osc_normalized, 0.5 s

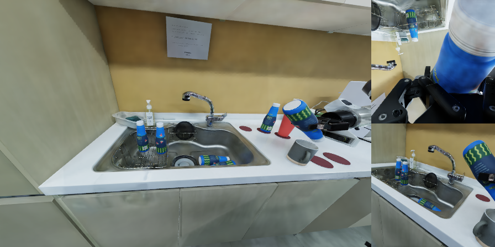R 463 -171 206, 11 98 -19, -98 14 14, 67. Camera 122 382 379, 89 -13 -43, -12 -99 5

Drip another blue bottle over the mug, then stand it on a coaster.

[-0.001, 0.005, 0.002, -0.010, 0.002, 0.002, 0.38]
